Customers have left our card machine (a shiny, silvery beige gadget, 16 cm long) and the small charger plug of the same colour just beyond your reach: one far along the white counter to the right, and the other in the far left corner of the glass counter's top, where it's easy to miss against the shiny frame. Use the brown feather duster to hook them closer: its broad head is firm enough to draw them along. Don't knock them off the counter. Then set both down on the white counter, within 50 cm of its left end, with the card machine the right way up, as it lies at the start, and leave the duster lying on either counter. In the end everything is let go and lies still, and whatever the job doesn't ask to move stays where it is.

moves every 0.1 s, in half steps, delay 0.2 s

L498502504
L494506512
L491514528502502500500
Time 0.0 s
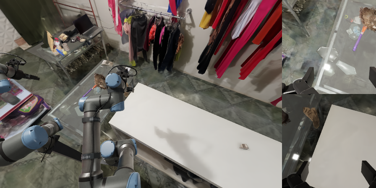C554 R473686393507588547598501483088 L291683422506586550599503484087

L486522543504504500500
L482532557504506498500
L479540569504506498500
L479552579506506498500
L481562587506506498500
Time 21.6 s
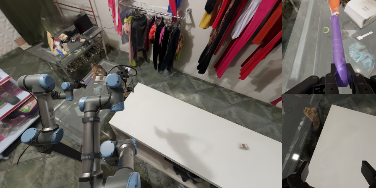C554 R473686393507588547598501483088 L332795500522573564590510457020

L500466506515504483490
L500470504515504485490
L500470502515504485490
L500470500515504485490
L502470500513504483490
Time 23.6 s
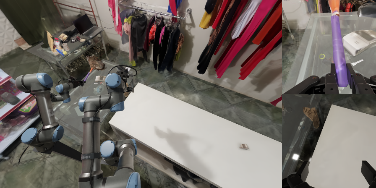C554 R473686393507588547598501483088 L335781502541550576588500452020

L716510495496532502490
L761510478494536504490
L798508452494542504490
L699506460496526504490
L714504437496530504490
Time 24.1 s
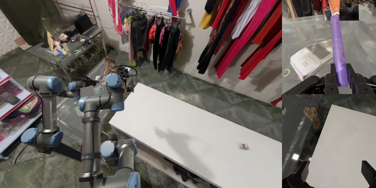C554 R473686393507588547598501483088 L386783499558554561573500431020

L754502404494534504490
L727500411496532504490
L718500389496530504490
L742498350496534506490
L715496365496530504490
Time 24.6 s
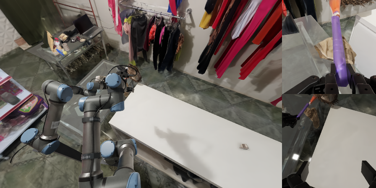C554 R473686393507588547598501483088 L432782483568557545556500417020

L690496350498528504490
L699494320498532506490
L674496339498528504490
L642496344498524506490
L635494332498524504490
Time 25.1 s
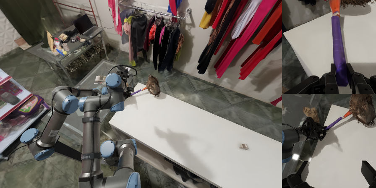C554 R473686393507588547598501483088 L486780441576561524530500405020

L662490287500530506490
L612494337500522504490
L564498397500514504490
L528502455500506502490
L506504490
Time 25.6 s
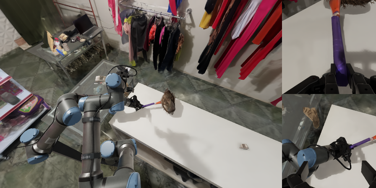C554 R473686393507588547598501483088 L511778408577563511514500401020

L502504500
hold
hold
L500504498
hold
hold
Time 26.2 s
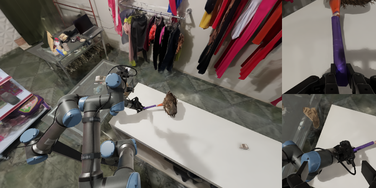C554 R473686393507588547598501483088 L512778406577563511513500401020

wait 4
L500508500
L500514500498500502490
L500518500
L500514502498500504490
L500512502
L500508502
L500508500
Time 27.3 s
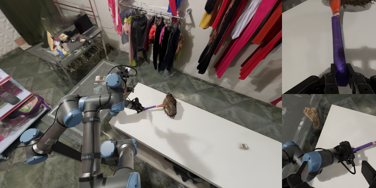C554 R473686393507588547598501483088 L511782406575565510513500401020

L502506500500500502490
L500506500
L500506500
L500506502
L500508502500500502490
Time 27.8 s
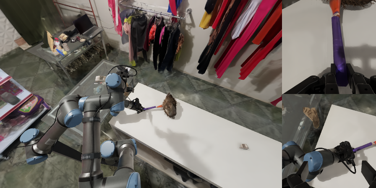C554 R473686393507588547598501483088 L511783406575566510513500401020

L500506502
L500504502
L502504500
L502504500500500502490
L502502500
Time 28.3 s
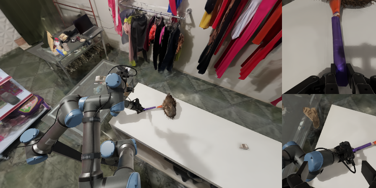C554 R473686393507588547598501483088 L511785406574567510514500401020

L500504500
L500502500
L500504500
L500504500500500502490
L500506500
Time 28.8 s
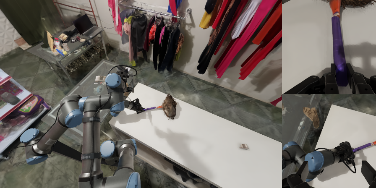C554 R473686393507588547598501483088 L511786406573567510514500401020

hold
hold
hold
hold
L500500500500500500540
L500498500500500500540
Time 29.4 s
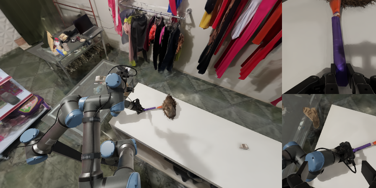C554 R473686393507588547598501483088 L511786406573568510514500401020

L498486500500500500540
L498474500500500500540
L498470500500500500540
L496470500500500500532
L496468500500500500519
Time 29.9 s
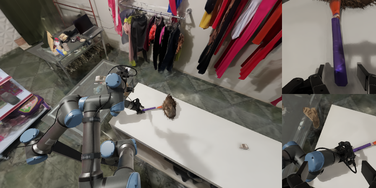C554 R473686393507588547598501483088 L511784406573568510514500401068

L496466500500500500507
L496466502
L496466500
L496468500
L496468500
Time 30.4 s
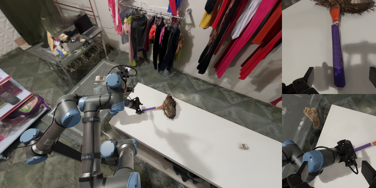C554 R473686393507588547598501483088 L510777406572568510514500401087

L496466500
L496466500
L498478500
L498490500
L500494502
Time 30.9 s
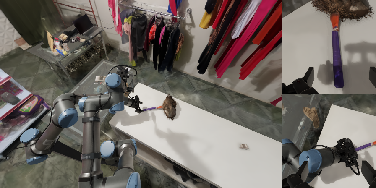C554 R473686393507588547598501483088 L510772406572568510514500401087

L500494502
L500494502
L500494500
L500494500
hold
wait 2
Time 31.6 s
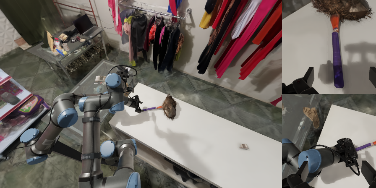C554 R473686393507588547598501483088 L510771406572568510514500401087

hold
L496502512
L488508547504498506500
L472516599509496514500
L450528650511494522500
L424536691511494528500
L397540720509494534500
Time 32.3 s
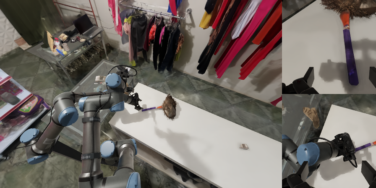C554 R473686393507588547598501483088 L503774426566574515516506401087

L367540740510494538500
L336538747506496542500
L306536744504498544500
L368524651499500528500
L352522642497500528500
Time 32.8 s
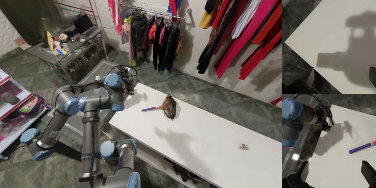C554 R473686393507588547598501483088 L473781475543588521516516402087

L318520649493502532500
L339516631495502528500
L338514609493504526500
L312512606489506526500
L247508630483506533500
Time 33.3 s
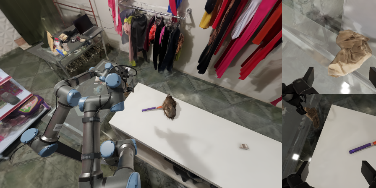C554 R473686393507588547598501483088 L440784503524596517511515402087

L264504598481508529500
L291500572481508525500
L326500551483508519500
L369500531486504513500
L421500517492502506500
